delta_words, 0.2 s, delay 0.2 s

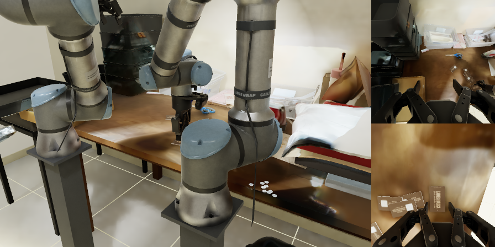R -14 487 1010, 0 100 -1, -36 -1 -93, 60. L -307 101 1295, 27 88 38, 83 0 -56, 88. Camera 520, 0 40 92, 100 0 0

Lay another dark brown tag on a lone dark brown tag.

R left 1 up 8 away 2 cw 43 open 1
